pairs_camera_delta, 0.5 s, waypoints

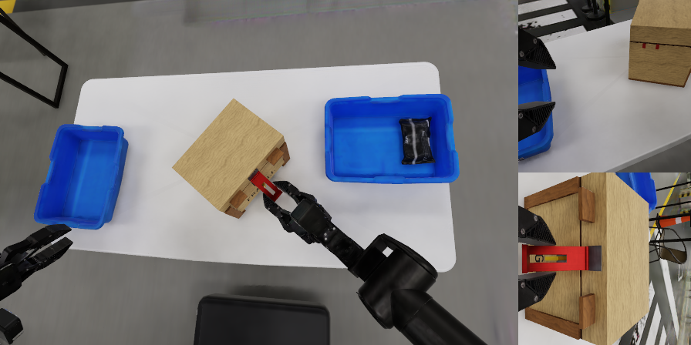R 34 48 734, -57 -44 70, 65 -75 6, 32. L -442 144 678, 44 -40 80, -25 80 54, 38. Camera 855, -17 -24 -96

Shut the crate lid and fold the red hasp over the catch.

R: position x=-19 y=-10 z=+57 rotation rx=-1.8 ry=+1.2 rz=+0.1 grip=-4 | L: position x=+0 y=+0 z=+0 grip=-1
